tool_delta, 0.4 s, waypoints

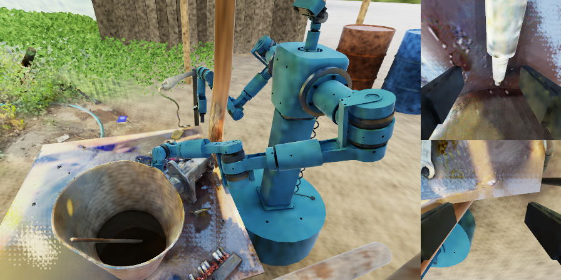R -55 703 1282, -1 100 1, -12 -1 99, 72. L -252 817 623, -19 96 -21, 86 6 -51, 59. Camera 835, 0 56 83, 100 0 0

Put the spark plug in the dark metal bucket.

R500500500 L496500500500500500441
